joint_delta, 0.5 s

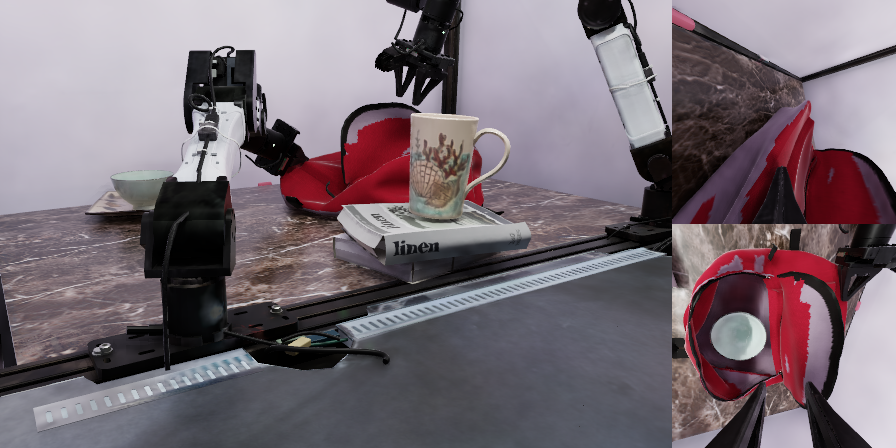R joints 38 114 122 -77 4 -68, 378 -154 221, 32 15 -94, 92 19 34, 41. L joints -29 158 136 -6 38 -52, 568 -21 88, 33 -87 -36, -21 -44 87, 0. Camera -552 563 269, 83 -49 -25, -51 -86 -1

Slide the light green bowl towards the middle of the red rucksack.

R491403221779426551459
